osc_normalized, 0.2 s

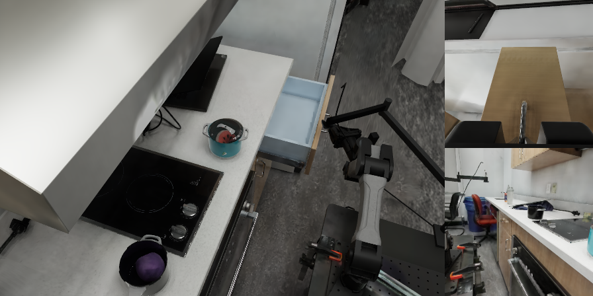R 332 -536 -110, 75 -66 9, 7 -5 -100, 8. Camera 68 515 883, 40 -52 -75, -79 -61 0

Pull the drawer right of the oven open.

[-0.014, -0.005, 0.001, -0.001, 0.001, -0.006, 1.00]
